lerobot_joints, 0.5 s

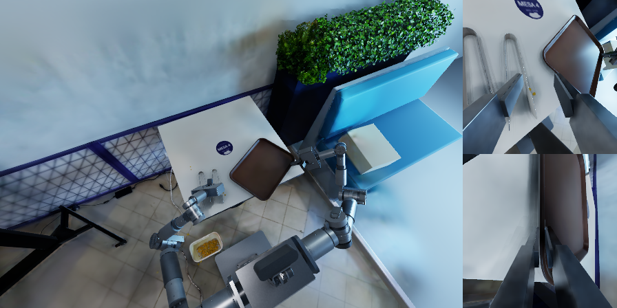R joints 133 -33 -82 -81 99 108 -113, 445 -502 25, 37 69 -63, 64 30 71, 6. L joints -156 -90 143 -108 -51 93 -63, 506 22 134, 35 -58 -74, -46 -79 41, 36. Camera 103 145 1203, 44 -23 -87, -47 -88 0
{"right_j1.pos": 132.9, "right_j2.pos": -32.8, "right_j3.pos": -81.9, "right_j4.pos": -80.7, "right_j5.pos": 98.7, "right_j6.pos": 108.4, "right_j7.pos": -113.4, "right_grip.pos": 8, "left_j1.pos": -156.1, "left_j2.pos": -89.8, "left_j3.pos": 143.1, "left_j4.pos": -108.5, "left_j5.pos": -51.1, "left_j6.pos": 93.3, "left_j7.pos": -63.3, "left_grip.pos": 46}

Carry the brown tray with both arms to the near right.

{"right_j1.pos": 118.7, "right_j2.pos": -32.1, "right_j3.pos": -72.6, "right_j4.pos": -102.5, "right_j5.pos": 93.1, "right_j6.pos": 96.0, "right_j7.pos": -90.5, "right_grip.pos": 0, "left_j1.pos": -151.3, "left_j2.pos": -88.1, "left_j3.pos": 145.6, "left_j4.pos": -116.6, "left_j5.pos": -34.0, "left_j6.pos": 106.6, "left_j7.pos": -67.8, "left_grip.pos": 46}
